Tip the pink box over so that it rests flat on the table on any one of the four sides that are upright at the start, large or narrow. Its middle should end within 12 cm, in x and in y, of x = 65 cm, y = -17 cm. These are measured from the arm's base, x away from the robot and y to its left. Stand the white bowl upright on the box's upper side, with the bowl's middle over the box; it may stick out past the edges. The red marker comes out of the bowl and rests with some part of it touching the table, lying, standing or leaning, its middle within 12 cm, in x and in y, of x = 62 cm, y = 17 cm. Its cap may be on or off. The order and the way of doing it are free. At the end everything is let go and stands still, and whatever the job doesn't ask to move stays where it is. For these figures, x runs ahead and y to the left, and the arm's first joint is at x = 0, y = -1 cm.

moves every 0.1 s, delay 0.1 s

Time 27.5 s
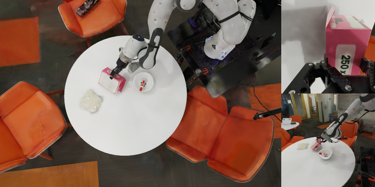C579 R452802335448571453459431440062e555689407

R483501499495503504490
R483501500496503504490
R483501500496503504490
R483501500496503504490
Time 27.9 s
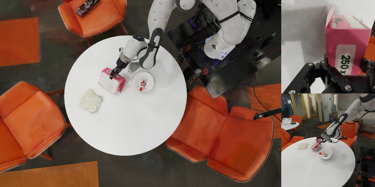C579 R451802334448571452459430441062e555691408

R485501500496502503490
R488500500497502502490
R491500501498502502490
R494499501
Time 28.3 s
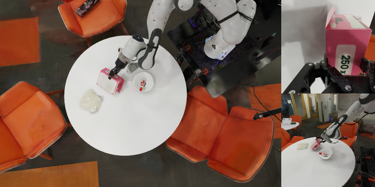C579 R449803334446569451460428443062e554693408

R497499501
hold
hold
hold
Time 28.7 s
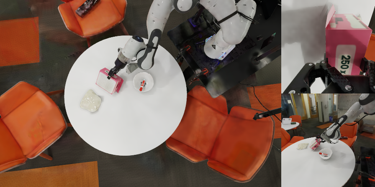C579 R447803334444567451461427444062e554695408

hold
R501498500500500499527
R501498500500500499527
R501498500500500499527
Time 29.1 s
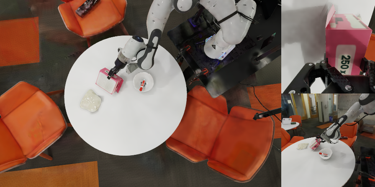C579 R447803335444567451461427444065e554695408

R501498500500500499520
R501499499500500499511
R502499499
hold
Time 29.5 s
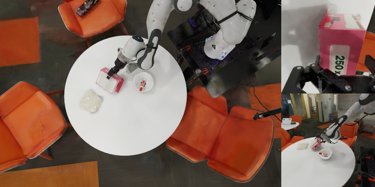C579 R447803335444567451461427444089e554695408

hold
hold
hold
hold
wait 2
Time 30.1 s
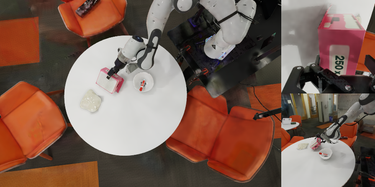C579 R447803334444567451460427445089e554695408

R504507506
R505514511
R507521516
R508527519
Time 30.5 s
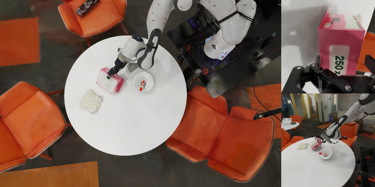C579 R447804335445568451459427445089e554696409

R506524515
R505523514
R504520511500499503500
R502517510500498503500
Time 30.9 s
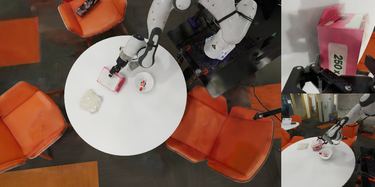C579 R450809340446569452457428445089e555699412

R501514509500498504500
R501511508500499504500
R501508508500499504500
R502506507500499504500
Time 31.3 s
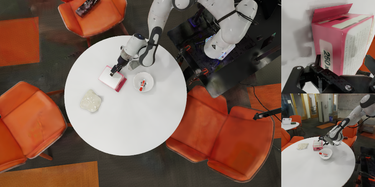C579 R451813343446569452458428445089e555701415

R503505508500499504500
R504504508500499504500
R504504506500499504500
R503503504500499504500
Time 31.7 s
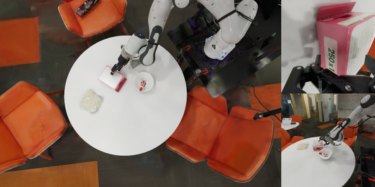C579 R452813345446569452458428445089e556701416

R502502501499499504500
R501502500499499504500
R501502500499499504500
R501502500500499504500
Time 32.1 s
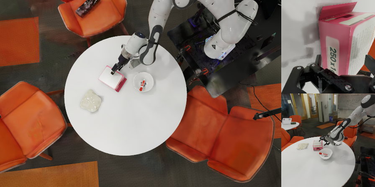C579 R452814345446569452458428444089e556702417

R500503500500500503500
R500502500
hold
hold
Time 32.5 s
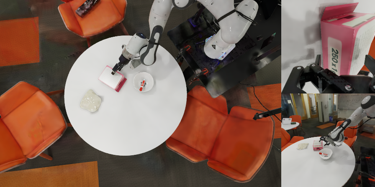C579 R453814345445568451460427444089e556703418

hold
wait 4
R502487504499504496500
R505474508499507492500
R513462510498513487500
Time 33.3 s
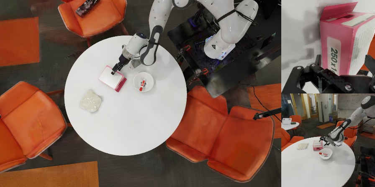C579 R452813346444567451459427446089e556702418

R522454510498516482500
R533458504499518479460
R540465500499519477460
R546476496500520476460
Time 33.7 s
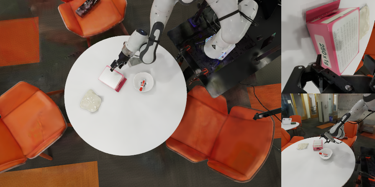C579 R454804348445571455445429455086e558690415

R548485494500521476467
R549491492500521476476
R549494490500521477485
R549495489499522477495
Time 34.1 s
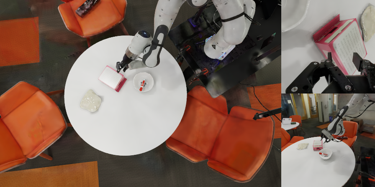C579 R465799344454581463424442469048e561673402

R548495489499522478500
R548495488499522478500
R547495487499522478500
R547494486499522479500
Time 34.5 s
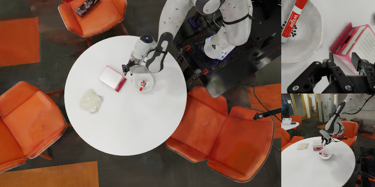C579 R479801338467589469408462489043e566662387

R545493485498522479500
R534493490499517485500
R531493492499515486500
R529495493499514487500
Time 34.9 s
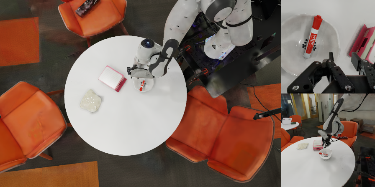C579 R490801333478594473403478506043e571656377

R528496493498514487500
R524495493499512489500
R521494494499510490500
R519494494499509491500
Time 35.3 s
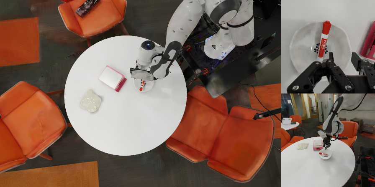C579 R496801331484595474402488516043e574654374

R518494495499508492500
R517494495499508493500
R516494495499508493500
R516494495499507493500
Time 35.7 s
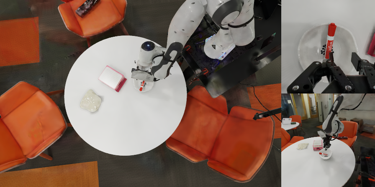C579 R500801330488596474403494523043e575653372

R515494495499507494500
R512494496500505495500
R509494497500504496500
R508494498500503497500
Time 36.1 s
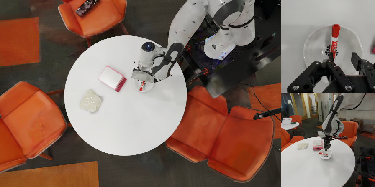C579 R502801329490596473404497526043e576653372

R507494499500503497500
R506494499500503497500
R506494499500503497500
R505494498
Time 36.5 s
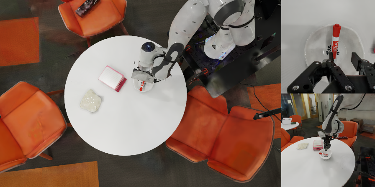C579 R502801329491596474404499527043e576652371

R504495498
R503497499
hold
hold
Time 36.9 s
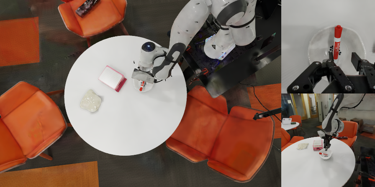C579 R504799328492596474404500529043e578651371

R499502501
R499502500
R499502500
R499502500
R499502500
R499502500
R499502500
R499502499
R499502500
R499502500
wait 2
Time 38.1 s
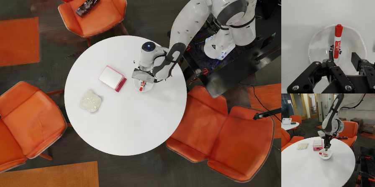C579 R504800328492596474404500529043e578651371

R498500499
R498500499
R498500499
R498512495
R498524491500501501500
R497534488
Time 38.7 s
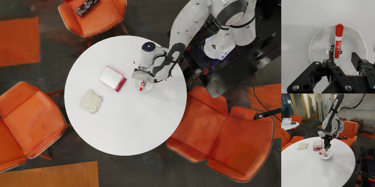C579 R504801328493596474404501529043e577652370

R496540486
R494541486
R492539486
R491528488
